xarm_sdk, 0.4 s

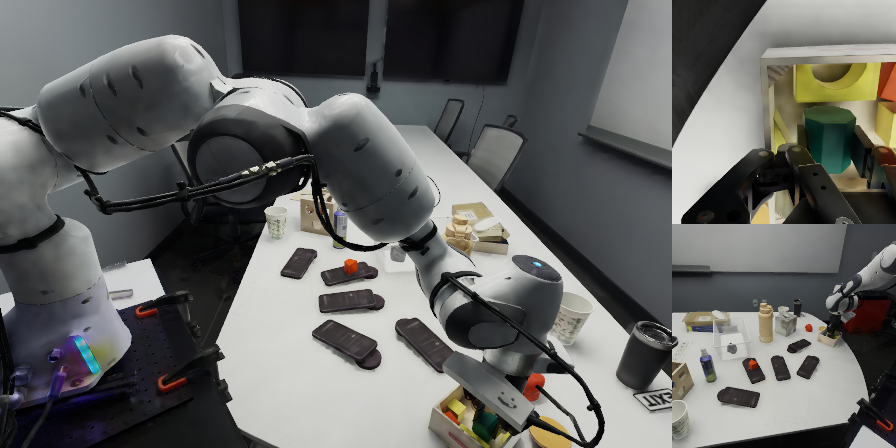R 580 -409 42, 0 0 -100, -7 100 0, 35. Camera 83 -608 653, 52 74 -43, 83 -56 3
arm.set_servo_cartesian([579.6, -408.6, 41.9, 180.0, 0.1, -175.9])
arm.set_gripper_position(341)

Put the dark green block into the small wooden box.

arm.set_servo_cartesian([579.7, -406.0, 43.2, 179.8, 0.1, -175.8])
arm.set_gripper_position(48)
